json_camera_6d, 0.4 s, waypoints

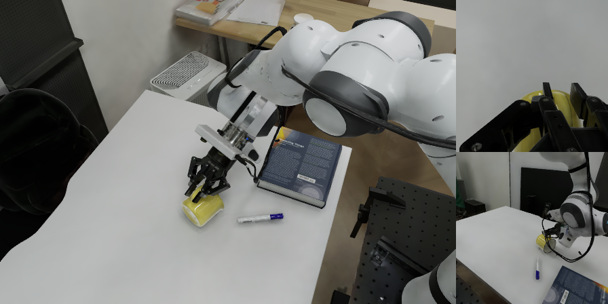R -95 118 1019, -60 80 4, -70 -55 45, 27. Camera 962, 0 -65 -76
{"arm": {"position": [-0.095, 0.118, 1.019], "rotation": [-0.380, -0.242, -0.893, -0.704, -0.550, 0.449], "gripper": 0.027}}

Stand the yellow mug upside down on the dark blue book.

{"arm": {"position": [-0.085, 0.116, 1.018], "rotation": [-0.619, 0.170, -0.767, -0.712, -0.535, 0.456], "gripper": 0.027}}
